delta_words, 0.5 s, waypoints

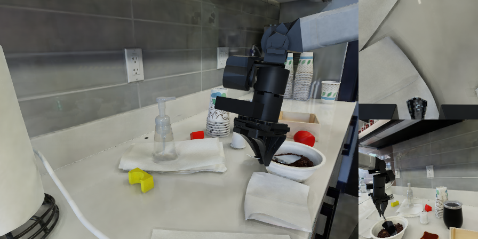R 184 239 422, -21 96 -18, -55 4 84, 9. Camera 310, -1 31 95, 100 4 0

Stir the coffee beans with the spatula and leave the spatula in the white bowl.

R up 5 near 1 tipaway 1 tipleft 1 close 8
